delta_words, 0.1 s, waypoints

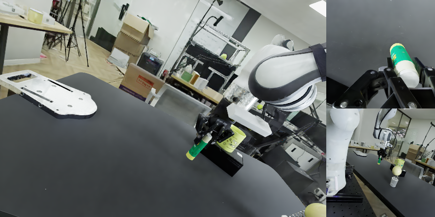R 272 226 454, -3 100 1, -99 -3 -10, 32. Camera 343, 19 36 91, 88 -48 0

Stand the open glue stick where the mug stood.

R left 45 away 6 tipnear 1 cw 1 tipright 2 close 31
